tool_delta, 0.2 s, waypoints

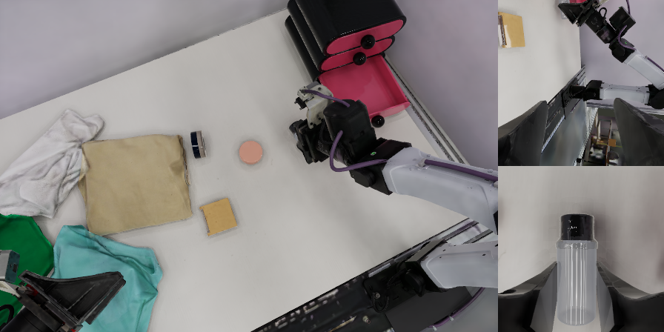R 134 713 307, -41 68 60, 83 1 55, 35. L -208 537 -1, 56 25 79, 27 -96 11, 63. Camera 751, 0 95 32, 100 0 0

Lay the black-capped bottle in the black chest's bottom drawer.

R556616464488504511488 L499500500500500500501
